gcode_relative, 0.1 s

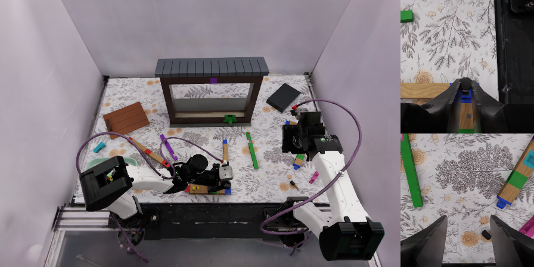R 234 -303 159, 57 -1 -82, -2 -100 0, 47. L 111 -68 78, 0 -92 -40, -100 -1 2, 12. Camera -179 23 949, 51 2 -86, 0 -100 -2

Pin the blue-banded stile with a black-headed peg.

T1 G91 G1 X0.0 Y0.0 Z0.0 A0.0 B0.0 C0.0 S47.4
T2 G91 G1 X0.0 Y0.0 Z0.0 A0.0 B0.0 C0.0 S0.0
